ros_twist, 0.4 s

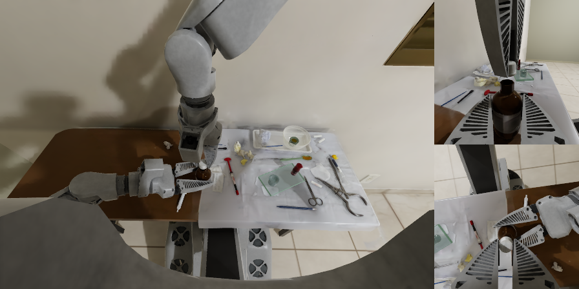R 168 60 134, 0 0 -100, 15 99 0, 28. L 171 52 55, 29 -92 -27, -96 -30 0, 62. Base. Head 0 52. Camera -115 23 593, 61 -1 -79, 0 -100 1

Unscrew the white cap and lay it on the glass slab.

right_twist: {linear: {x: 0.005, y: -0.190, z: -0.027}, angular: {x: -0.02, y: 0.02, z: -0.36}}
right_gripper: {position: 0.021}
left_twist: {linear: {x: 0.001, y: 0.003, z: -0.010}, angular: {x: 0.03, y: 0.01, z: 0.00}}
left_gripper: {position: 0.084}
cmd_vel: {linear: {x: 0.000, y: 0.000}, angular: {z: 0.000}}
head: {pan: 0.00, tilt: 0.00}
